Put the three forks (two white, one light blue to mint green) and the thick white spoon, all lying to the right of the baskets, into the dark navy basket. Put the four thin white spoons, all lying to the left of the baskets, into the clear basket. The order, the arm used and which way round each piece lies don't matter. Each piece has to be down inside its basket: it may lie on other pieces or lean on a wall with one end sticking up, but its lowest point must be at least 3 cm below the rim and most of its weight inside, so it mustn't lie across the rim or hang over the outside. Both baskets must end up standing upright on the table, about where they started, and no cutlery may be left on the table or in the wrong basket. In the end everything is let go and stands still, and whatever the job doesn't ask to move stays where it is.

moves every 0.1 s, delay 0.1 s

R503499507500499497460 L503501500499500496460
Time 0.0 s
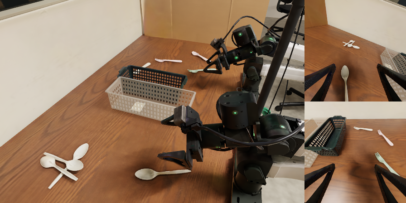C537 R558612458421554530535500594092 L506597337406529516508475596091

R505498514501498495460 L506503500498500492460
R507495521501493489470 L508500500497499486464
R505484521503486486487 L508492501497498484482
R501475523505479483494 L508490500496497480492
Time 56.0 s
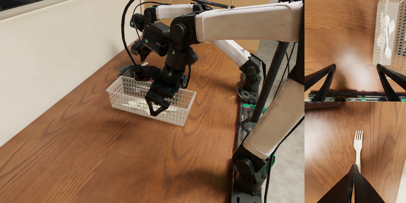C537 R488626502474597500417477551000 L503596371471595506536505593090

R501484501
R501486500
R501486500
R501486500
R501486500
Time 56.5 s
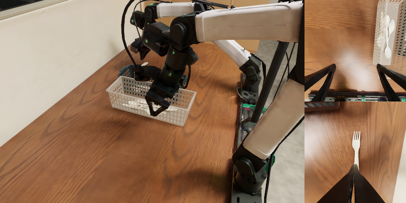C537 R488624502473596501417476551000 L503596371471595506536505593090

R501488500
R502494500
R502501500
R502505499
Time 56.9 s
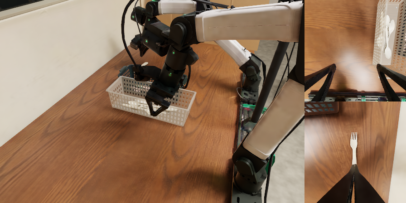C537 R488620502470595502418473551000 L503596371471595506536505593090

R501504499
R501504499
R500503499
R500503499
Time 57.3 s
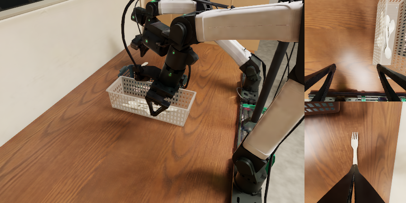C537 R489620502471596502418474551000 L503596371471595506536505593090

R499502500
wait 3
R495508503500499501539
R491516505501499501539
R488528507501499501522
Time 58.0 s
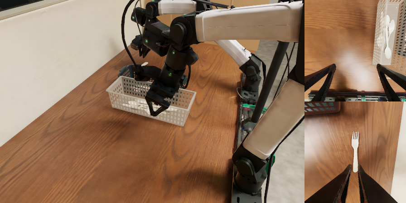C537 R488621502471596502418474551027 L503596371471595506536505593090

R487540508
R492544505
R497540503500498498500
R500532501500498498500
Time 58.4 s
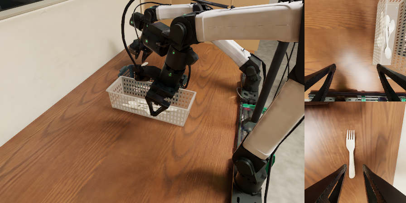C537 R484628504468595503419471551039 L503596371471595506536505593090

R503529499499498497500
R502524500499498497500
R502524500
R502523500
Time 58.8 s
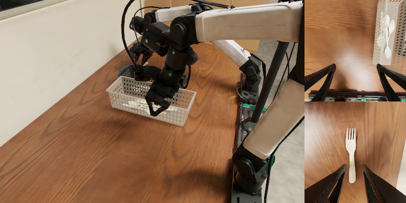C537 R484632504468595503419471550039 L503596371471595506536505593090

R502523500
R503523499499499497500
R503522499499499497500
R503521499499499497500
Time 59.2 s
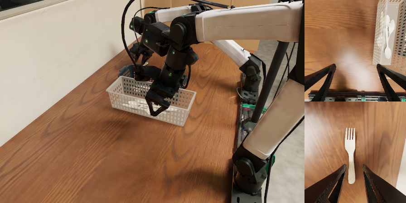C537 R484633504468595503419471550039 L503596371471595506536505593090

R502519499499499497500
R503517499
R502513500
R501504500
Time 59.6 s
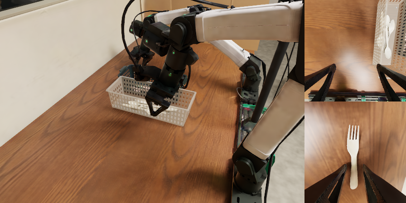C537 R485637504471596502418474550039 L503596371471595506536505593090

hold
hold
R500502501501499500490
R500503501501499500490
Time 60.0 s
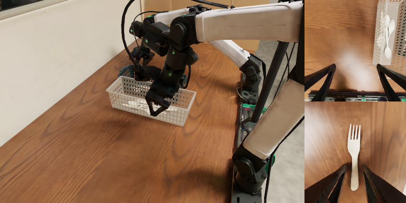C537 R485637504470595502418473550034 L503596371471595506536505593090

R500504501500500500488
R501505500500500500493
R501504500
R502504500
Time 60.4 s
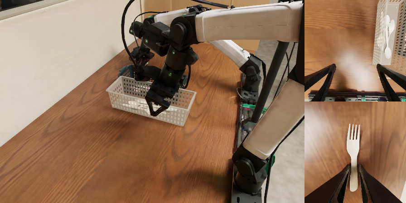C537 R484638504470595502418472549023 L503596371471595506536505593090

R503504499
R503504499
R503504499
R503504499
R503504499
R503504499
R503504499
R503504499
R503504499
R503504499
R503504499
R503504499500500499494
R503504499500500499494
R503503499500500499491
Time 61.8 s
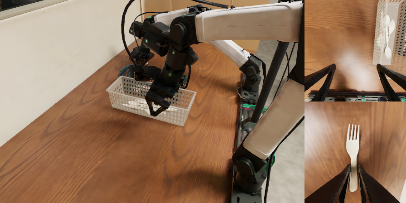C537 R484638504469595502418472549019 L503596371471595506536505593090

R503503499500500499493
R503503500500500498486
R504502499499500498486
R503502499500500498487
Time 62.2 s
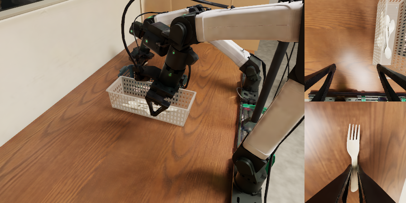C537 R484638504469595502418472549014 L503596371471595506536505593090

R503502500
R503490500
R503478500
R498462502502501504490
R490447506505501511490
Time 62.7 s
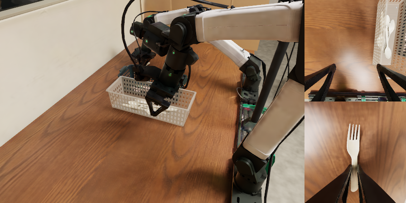C537 R488637503475597500416478550014 L503596371471595506536505593090

R490443506506501512490
R490436505506501513490
R490443505506501512490
R491456504504501510490
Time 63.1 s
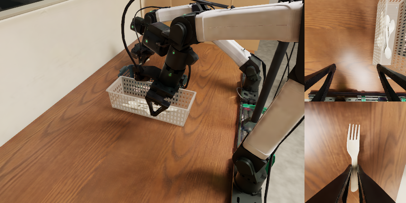C537 R487629503470595503417472549014 L503596371471595506536505593090

R493467503503501507490
R494472503502501506490
R494472503503501506490
R493471503503501507490
R494472503503501506490
